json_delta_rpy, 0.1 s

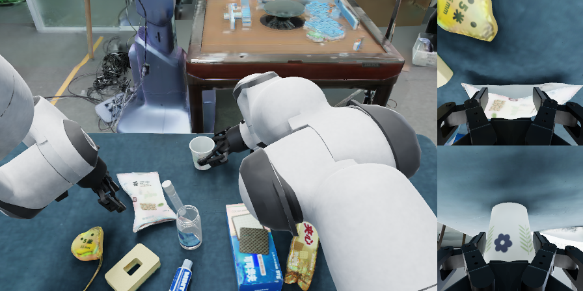R 731 25 48, 13 81 -57, -99 16 0, 64. L 536 238 86, 14 -27 -95, 90 44 1, 60. Camera 9 -23 747, 73 0 -68, 0 -100 -1

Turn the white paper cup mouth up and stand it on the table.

{"right": {"position": {"x": -0.1, "y": 0.1, "z": 0.5}}, "left": {"position": {"x": 0.4, "y": 0.7, "z": 0.7}, "rotation": {"roll": 0.0, "pitch": -0.2, "yaw": 0.0}, "grip": 0.70}}
